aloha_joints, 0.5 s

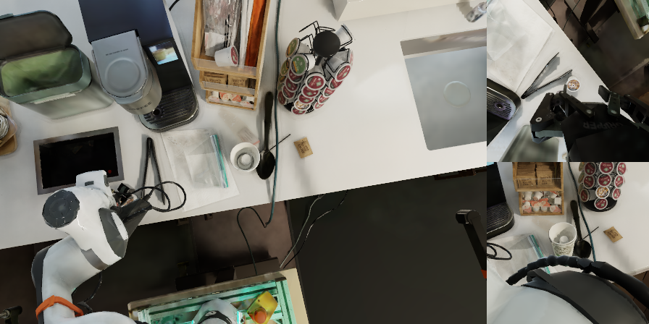R joints 15 -10 8 -144 5 136 -25, 419 189 110, 1 5 -100, -70 71 3, 78. Camera 355 -159 1028, 13 -3 -99, -20 -98 0
[0.260, -0.169, 0.146, -2.506, 0.083, 2.379, -0.443, 0.88]

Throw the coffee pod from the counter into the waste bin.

[0.267, -0.011, 0.145, -2.405, -0.007, 2.402, -0.638, 0.89]
